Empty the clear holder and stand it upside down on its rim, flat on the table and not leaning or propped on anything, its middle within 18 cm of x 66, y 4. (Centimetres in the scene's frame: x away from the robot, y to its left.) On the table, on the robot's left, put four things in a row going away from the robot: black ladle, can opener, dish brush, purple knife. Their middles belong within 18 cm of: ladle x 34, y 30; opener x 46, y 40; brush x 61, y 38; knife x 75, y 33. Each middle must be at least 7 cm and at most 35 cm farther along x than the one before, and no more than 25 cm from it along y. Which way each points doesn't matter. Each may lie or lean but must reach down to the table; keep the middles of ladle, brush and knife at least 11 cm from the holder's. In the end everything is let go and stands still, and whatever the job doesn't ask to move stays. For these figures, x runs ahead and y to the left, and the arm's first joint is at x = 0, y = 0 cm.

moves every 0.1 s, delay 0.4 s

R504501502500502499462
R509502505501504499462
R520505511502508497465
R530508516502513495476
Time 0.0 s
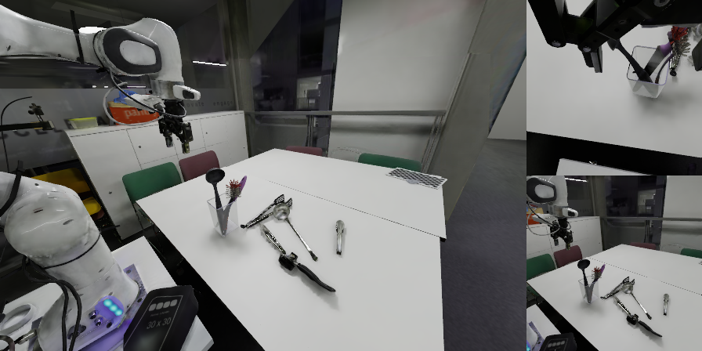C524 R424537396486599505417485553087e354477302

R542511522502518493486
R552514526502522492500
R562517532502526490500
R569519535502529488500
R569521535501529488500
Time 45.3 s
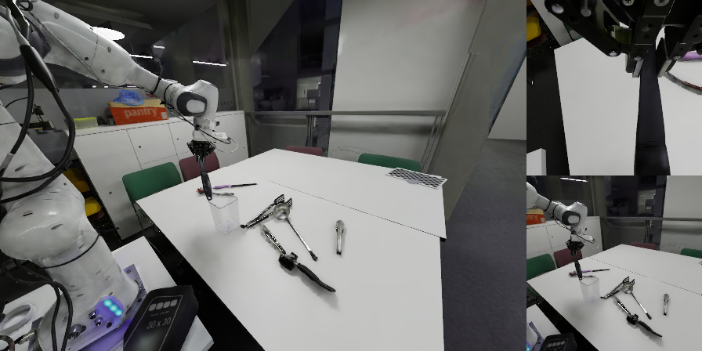C524 R414567447473596504418480447017e378470343

R449575510490490483490
R449579511490490485490
R447581512490491486490
R448581513490492487490
R449579516491492488490
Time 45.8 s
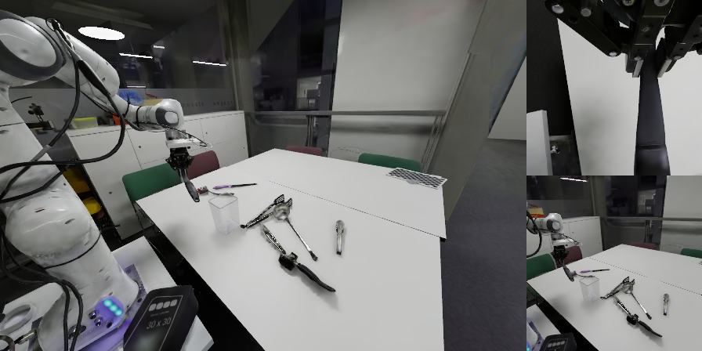C524 R393584447500599484421491439017e375472349

R454577517492493490490
R460576515492495492490
R471570512493497494490
R479565510494498496490
R488555508495499497490
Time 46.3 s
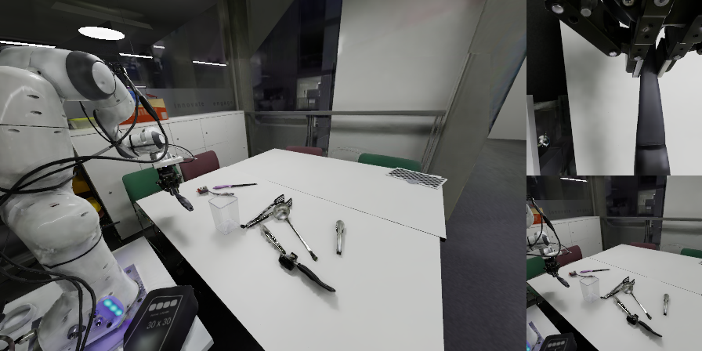C524 R375611448525593474428500430017e380480369

R493546506497499499490
R495534505
R495526505
R494519505
R493515504
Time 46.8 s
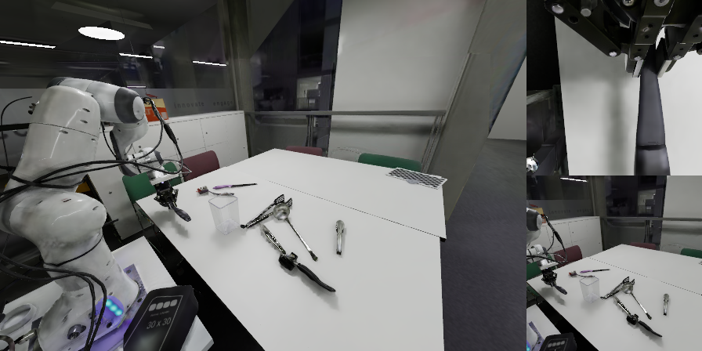C524 R366635450534589469431501427017e381494389

R493512503
R493511502
R493510502
R493510502
R494509501500500501525
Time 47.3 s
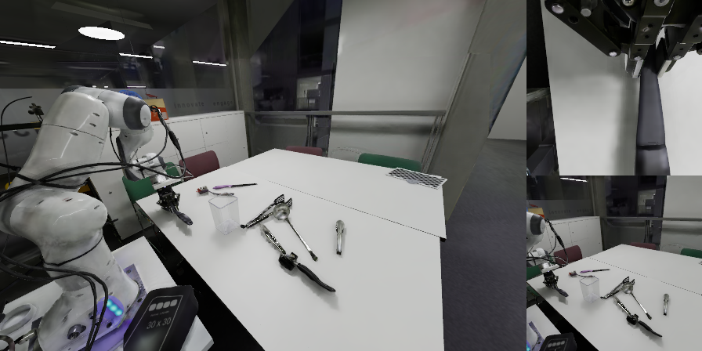C524 R366639451534588468431500427017e381498393

R496507501499500500525
R498503501499500500525
R500501501500500500516
R501499500500500500507
R501499499
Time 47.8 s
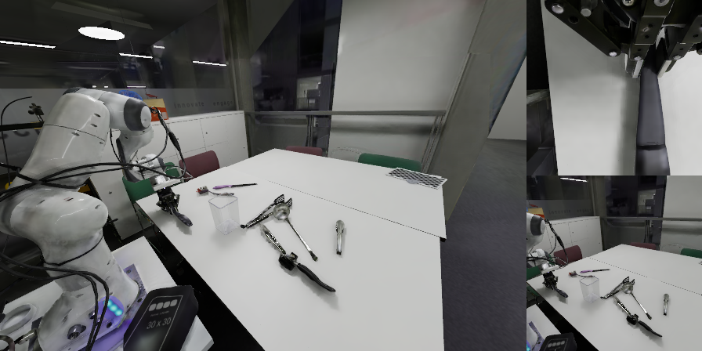C524 R365642451534589469432500427026e381500394

R501499498
R501499498
R501499498
R501499498
R501499498
R501499498
R501499498
R501499498
R501499498
R501499498
R501499498
R501498499
R501498499
R500498499
hold
R500498500
R500498500
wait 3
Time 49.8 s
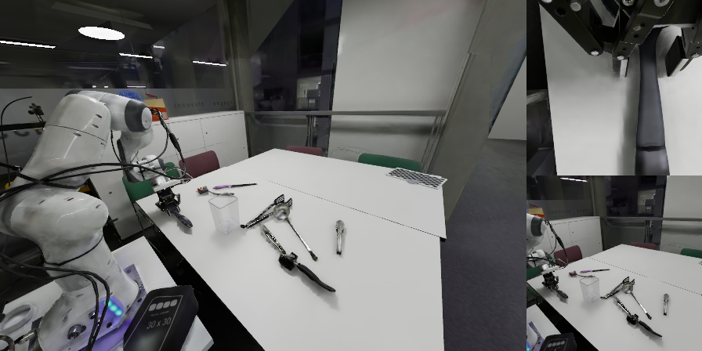C524 R365642451534589468432500427042e380500394

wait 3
R499497500
R499493500
R499483500
R499473500
R501460498
R502451495499500502500
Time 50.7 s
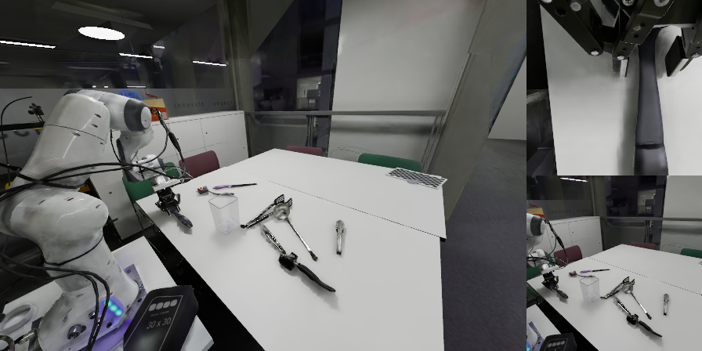C524 R365642451534589469432500427042e380499394

R510445491501501505500
R518442488503501507500
R532444483506501510500
R541448480509501513500
R553455476512500517500
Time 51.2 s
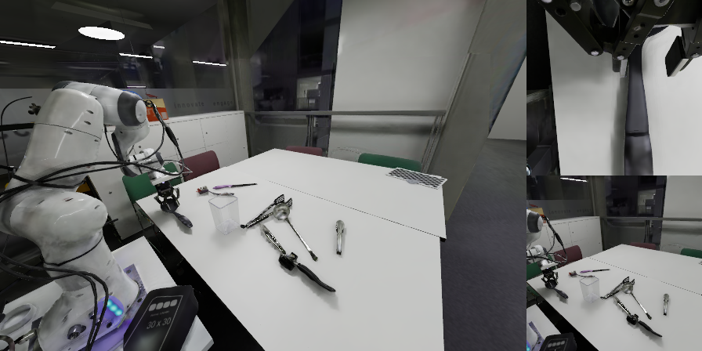C524 R366631453534589471432502427042e380494388

R562459473515500519500
R568462472517500520500
R571463472519500519500
R573465473520500519500
R572467475521500519500
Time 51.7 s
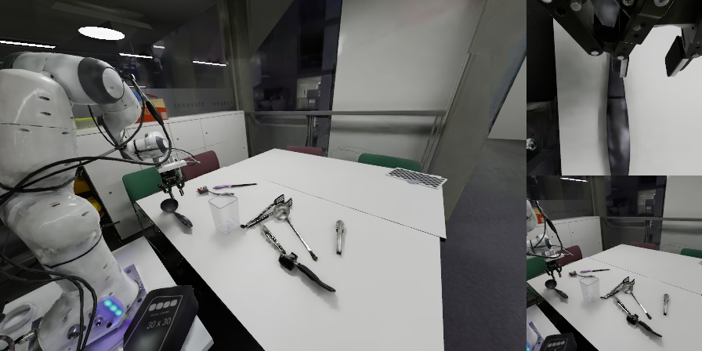C524 R380613449520596478431498428042e382479369

R572472478522500520500
R572477481522500520500
R573483484522500520500
R573488485521499521500
R574491488521499523500
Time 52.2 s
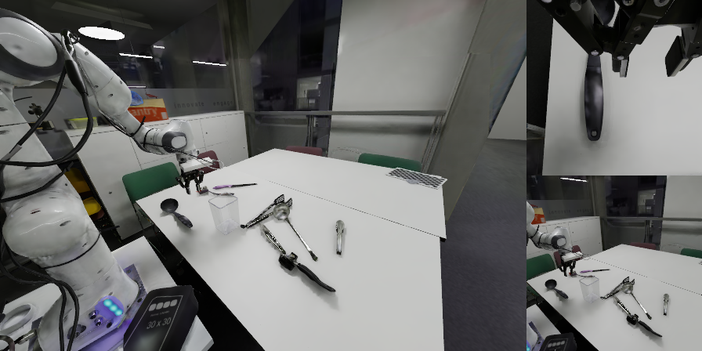C524 R409601438493600500430495429042e378471347

R577493493522499523500
R574499501521499522500
R570506505519498521500
R557512512516498517500
R547515516514498515500
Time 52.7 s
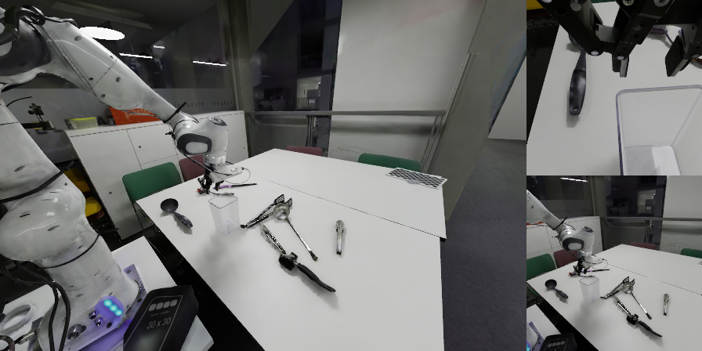C524 R439594425467590528429496430042e386471342

R531516521511498511500
R521515522509498508500
R512512522506498505500
R507508520505498503500
R505504518504499502500
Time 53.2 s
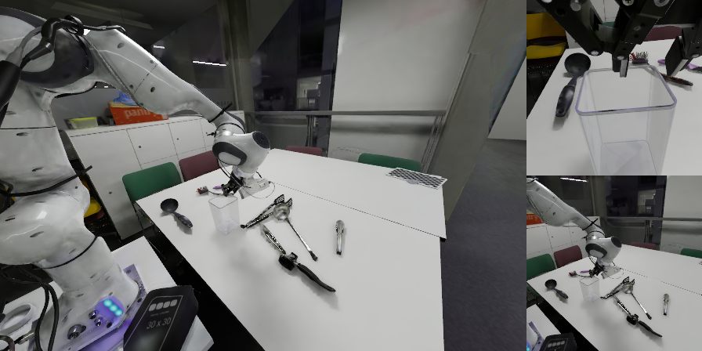C524 R458597421451576543429494429042e402476348

R505501516504499502500
R505500515504499502500
R506500514504499502500
R506500514504499502500
R506500514504499502500
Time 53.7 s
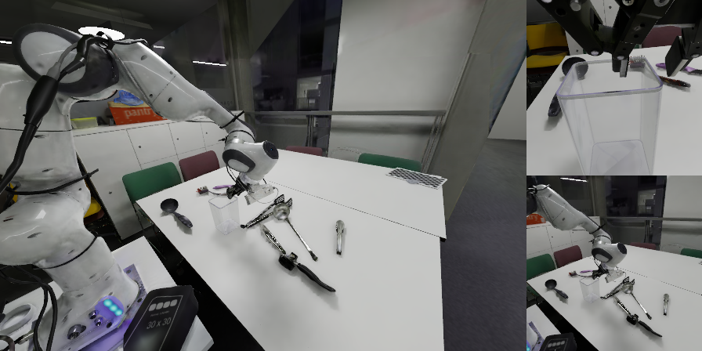C524 R459600423448573544430494429042e408479351

R506502512503499501500
R504503508
R502502504
hold
hold
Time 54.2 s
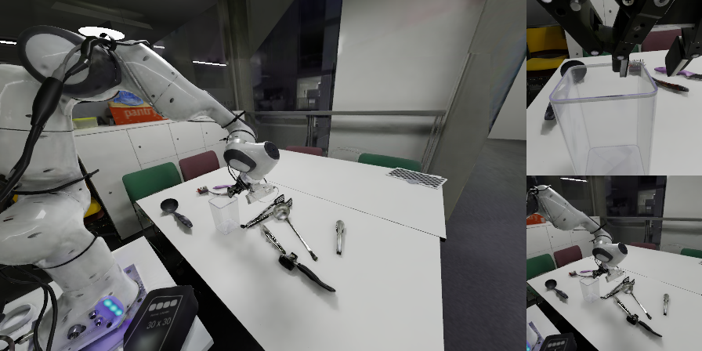C524 R460599425447571546430495428042e409480352

R499498499
R499498499
R499498499
R499498499
R499498499
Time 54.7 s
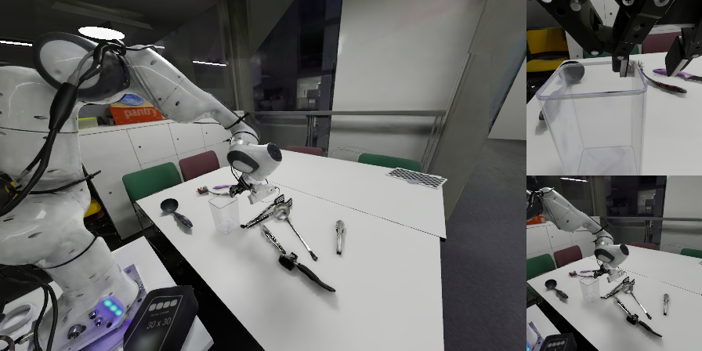C524 R461601427446570547431495428042e411481353

R499498499
R499498499
R499498499
R499498498
R499499498
R498499498
R498500498
R498501498
R498501498
R498501498
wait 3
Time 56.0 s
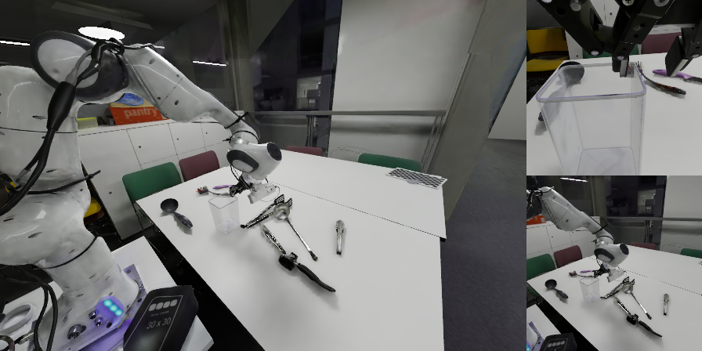C524 R461600427447571547431496428042e411481353

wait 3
R500502502
R499503504
R495508507
R491512509
R487518512
R485522515
R486523515500499499500
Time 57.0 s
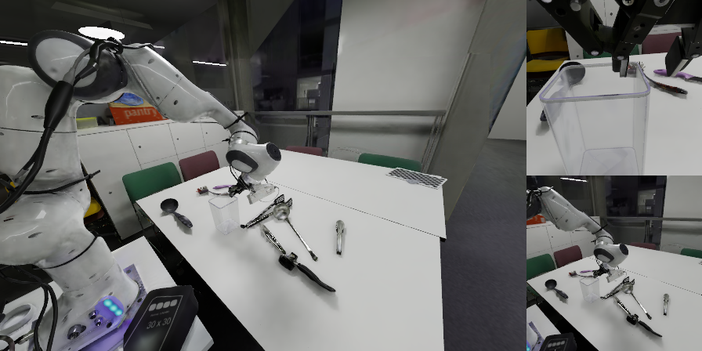C524 R460600427446570547431495428042e411481353

R488523515
R493520512
R497517510
R500513508
R502510507
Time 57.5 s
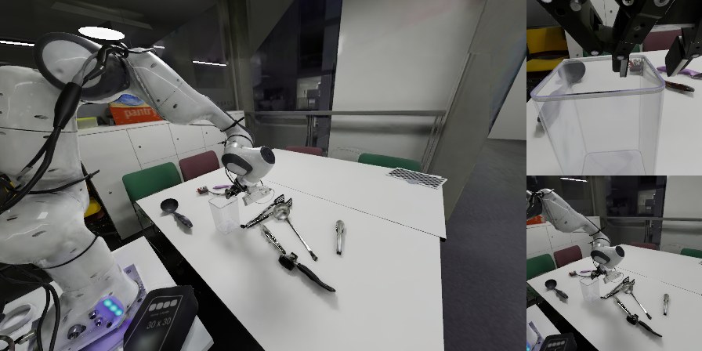C524 R455604430446571546431494428042e410481355

R503509506
R503508506
R503507505501499500460
R503505504501500500460
R504502503501500500460
